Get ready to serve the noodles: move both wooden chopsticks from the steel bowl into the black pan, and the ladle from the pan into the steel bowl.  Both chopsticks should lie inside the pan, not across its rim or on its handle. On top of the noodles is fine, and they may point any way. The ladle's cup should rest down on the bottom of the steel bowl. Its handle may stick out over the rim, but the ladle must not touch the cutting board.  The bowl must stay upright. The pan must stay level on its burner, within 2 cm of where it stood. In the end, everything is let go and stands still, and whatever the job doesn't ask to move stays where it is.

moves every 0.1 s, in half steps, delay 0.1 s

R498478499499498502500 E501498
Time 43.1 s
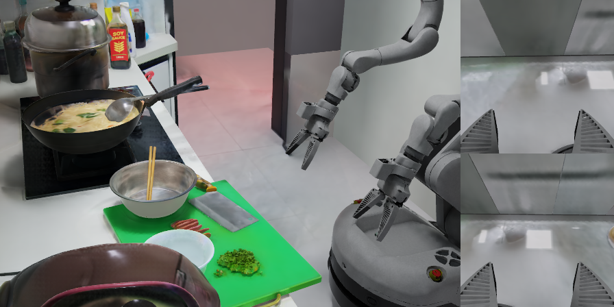C526 R558735717452586482467501594119e674631748 L600737611454587483468501595119e714630640 E500533

R496458499
R496428499499494504491
R495406496496492505491
R495388496495490507488
R494378498495490509492
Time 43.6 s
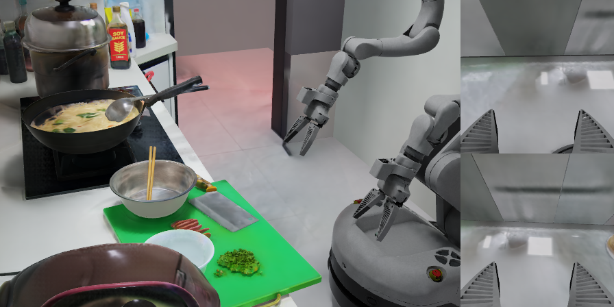C526 R555715716449583478462502592106e675631752 L600737611454587483468501595119e714630640 E500533

R491374501497490509488
R491374501497490508492
R491374501495490507488
R485378501493490514492
R489420500500494506500
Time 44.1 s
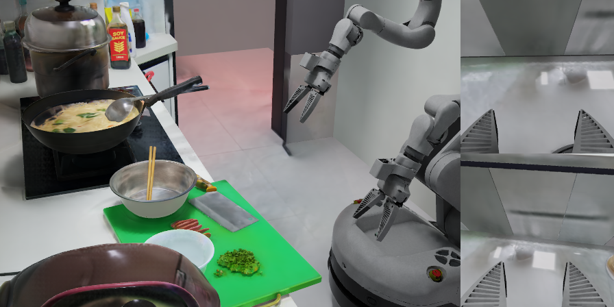C526 R552683715444577469454502589084e672631762 L600737611454587483468501595119e714630640 E500533

R496420499502494501492e402480633
R490390509504494501492e375466644
R483348513502490505488e360452644
R481314517501488509492e352440636
R479288516500486513488e348428629
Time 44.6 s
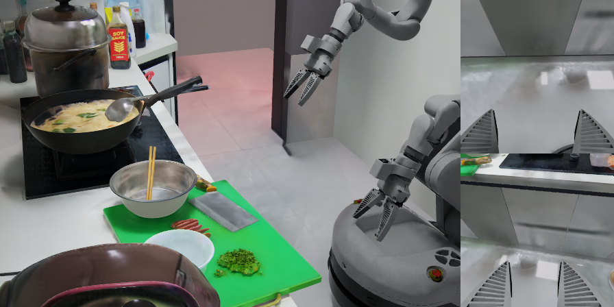C526 R552670713444575464450504586068e660627778 L600737611454587483468501595119e714630640 E500533

R480270514499484515492e348408631
R481266512499484515489e354388631
R481274510499484515493e366370627
R483304511499488515492e393370611
R484344509500490513500e424382588
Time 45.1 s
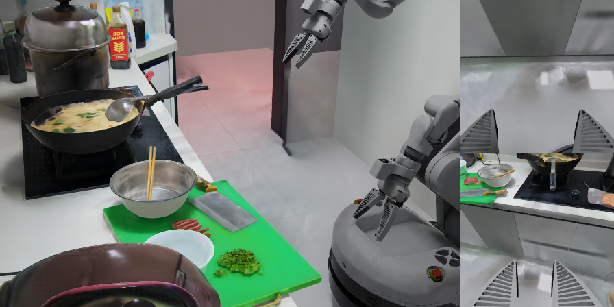C526 R548627713442568455441503581049e639611798 L600737611454587483468501595119e714630640 E500533

R487414506503494510495
R493454502
R493474502
R492486504e499480515
R497494503e504486512
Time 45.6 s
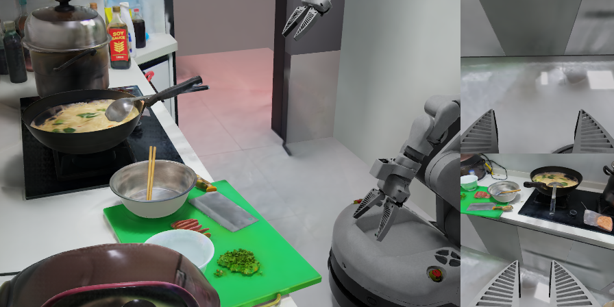C526 R547618714441567455439500579045e631599807 L600737611454587483468501595119e714630640 E500533

hold
hold
hold
hold
B505501502
B510501504
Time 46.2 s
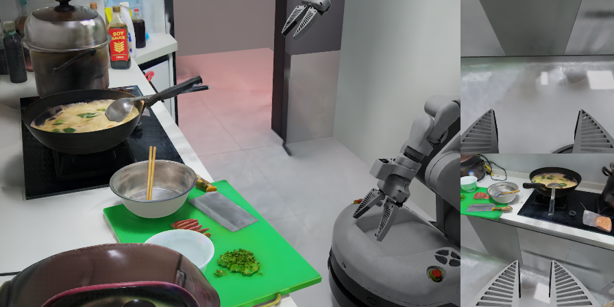C526 R547618714441567455439500580045e631597808 L600737611454587483468501595119e713630639 E500533

B514502505
B518503506
B521504506
B522504507
B522505507
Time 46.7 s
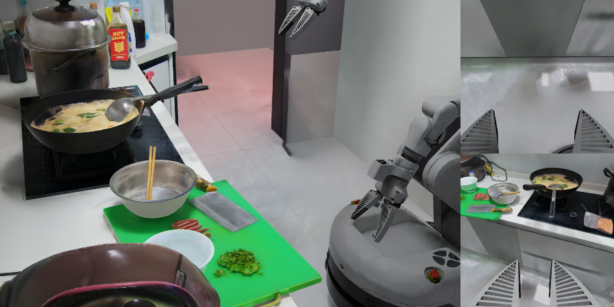C526 R543618711441567454439500579045e626597806 L597737609454587483467501594119e711630638 E500533

B522505507
B522505507
B522505507
B522505507
B522505507
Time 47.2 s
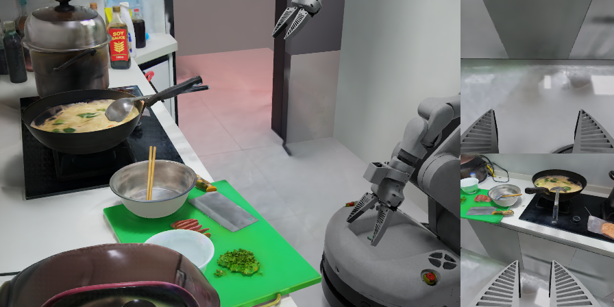C526 R537618705442567453437500578045e619597802 L593737604454587482465501594119e706630636 E500533

B522505507
B522505507
B523505507
B523505507
B523505507
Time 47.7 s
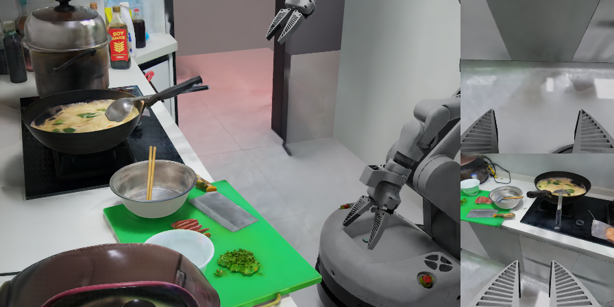C526 R532618700443567452436500577045e612597798 L590737600454587481464501593119e702630633 E500533

B522505507
B522505508
B522505508
B522505507
B522505507
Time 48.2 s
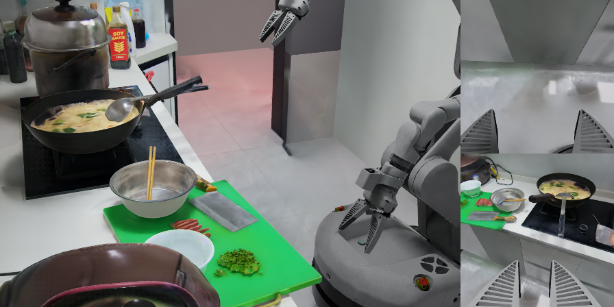C526 R527618694444567451434500575045e605597794 L586737595455587480462501593119e698630631 E500533

B522505507
B522505507
B522505507
B522504507
B523504507
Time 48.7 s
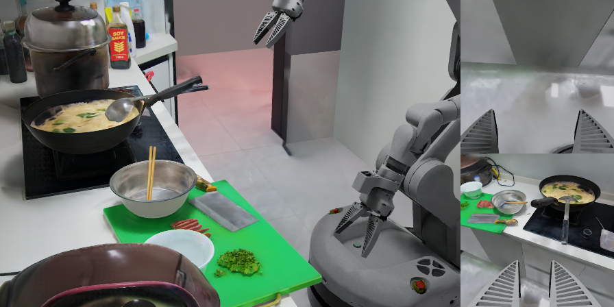C526 R522618688445567450433500574045e597597789 L583737590455587479460501592119e694630628 E500533

B523504507
B523505507
B523505507
B522505507
B522505507
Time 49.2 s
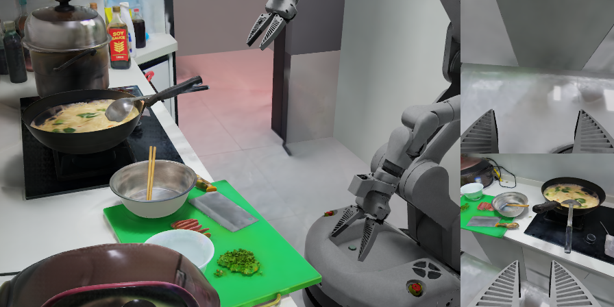C526 R517618683446567449432500573045e591597785 L580737586456587479459501591119e690630625 E500533

B522505507
B522505507
B522505508
B522505507
B522505507
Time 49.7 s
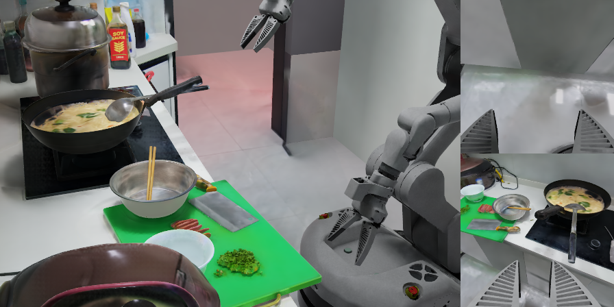C526 R512618677447567448430500572045e584597781 L576737581456587478457501590119e686630623 E500533

B523505507
B523505507
B523504507
B523504507
B522504507
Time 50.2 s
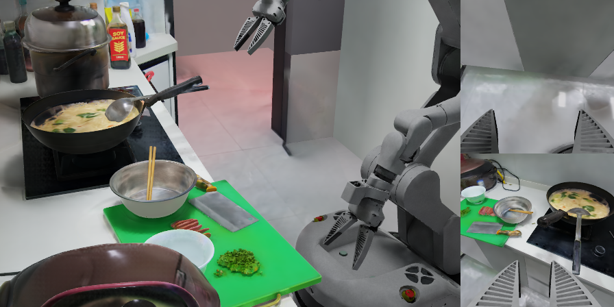C526 R507618671448567447429500571045e578597776 L573737576456587477456501590119e682630620 E500533

B522505507
B522505507
B522505508
B523505507
B523505507
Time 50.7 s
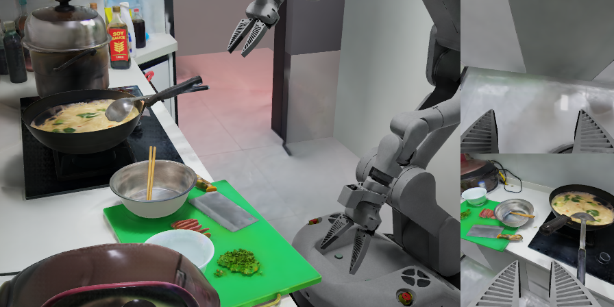C526 R502618665449567446428500569045e571597771 L570737571457587476454501589119e678630617 E500533

B523505507
B522505507
B522504507
B522504507
B522504507
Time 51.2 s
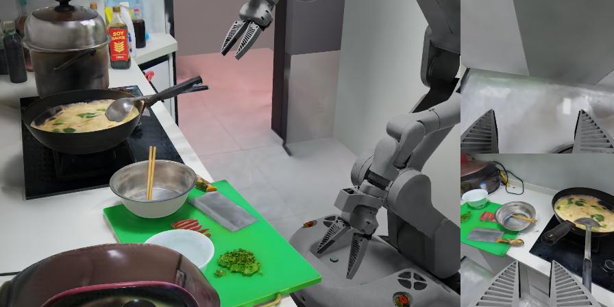C526 R498618659450567445427500568045e564597766 L567737566457587475452501588119e675630614 E500533

B523504507
B523505507
B523505507
B523505508
B522505508
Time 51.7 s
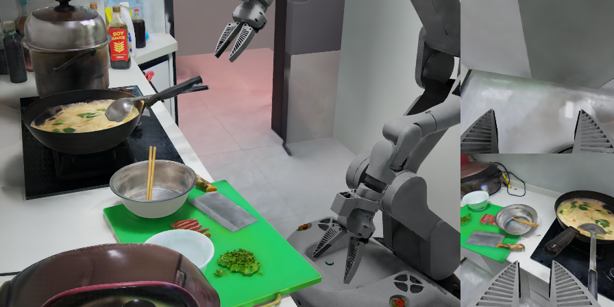C526 R493618653451567445425500567045e558597761 L564737561458587475451501587119e671630611 E500533

B522505507
B522504507
B522504507
B523504507
B523504507
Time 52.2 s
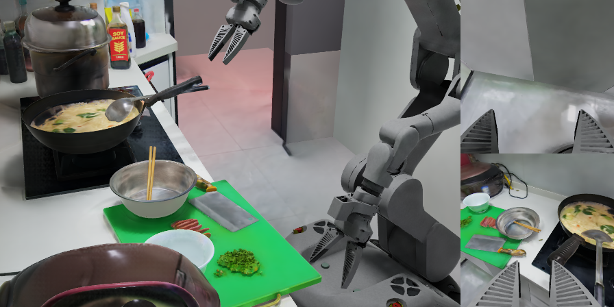C526 R489618646452567444424500565045e551597756 L562737556458587474449501586119e667630608 E500533

B523505507
B523505507
B522505507
B522505507
B522504507
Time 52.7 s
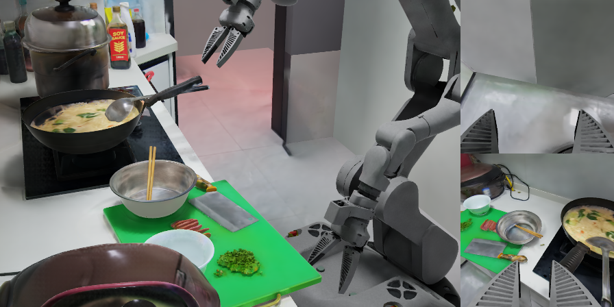C526 R484618640453567443423500564045e545597751 L559737551459587473448501585119e663630605 E500533

B522504507
B523504508
B523504507
B523505507
B523505507
